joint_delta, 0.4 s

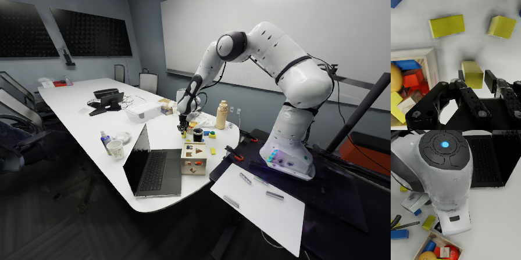R joints -1 55 3 -100 -7 154 -4, 630 26 57, -1 0 -100, -18 98 0, 40. Camera 5 608 628, 55 -64 -54, -75 -66 2

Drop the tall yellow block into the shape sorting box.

R504502496501497507504460
